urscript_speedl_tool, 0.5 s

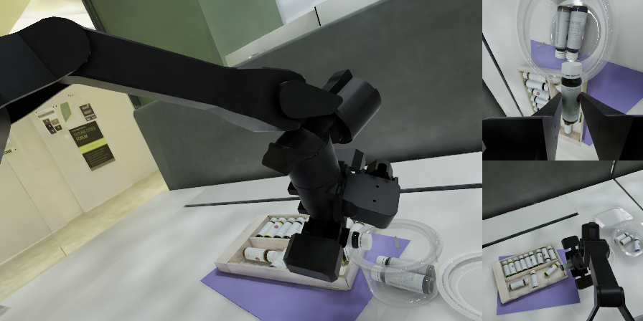R 51 256 395, 8 90 42, -58 39 -72, 21. Camera 359, -10 25 96, 93 37 0

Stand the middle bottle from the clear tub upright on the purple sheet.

speedl(in_tool([-0.126, 0.037, 0.035, 0.64, 0.42, -1.66]), a=5)
rq_move(206)
